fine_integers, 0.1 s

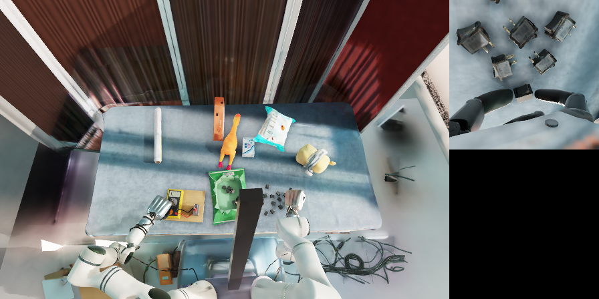R 411 -328 12, 22 -28 -93, 97 -4 24, 26, tips 4 96 113, -8 120 142, -16 79 91, -33 80 78, -49 78 65. L 376 281 40, -3 -27 -96, 92 -39 9, 0, tips -14 100 106, 5 105 142, 11 79 90, 26 80 78, 42 87 67. Camera 51 23 1303, 45 -2 -89, -5 -100 -1
41052,-32764,1229,20394,18875,-473,2557,399,9616,11312,-790,12006,14170,-1629,7926,9123,-3271,7997,7754,-4874,7845,6544,37551,28145,4009,24362,15963,-2566,0,-1359,9990,10586,500,10475,14239,1130,7851,9017,2618,7975,7842,4156,8726,6678

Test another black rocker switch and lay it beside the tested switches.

41123,-32503,3390,20365,18938,-448,3277,399,9616,11312,-790,12006,14170,-1629,7926,9123,-3271,7997,7754,-4874,7845,6544,37556,28141,4008,24364,15959,-2560,0,-1355,9984,10618,500,10436,14217,1130,7851,9017,2618,7975,7842,4154,8727,6674
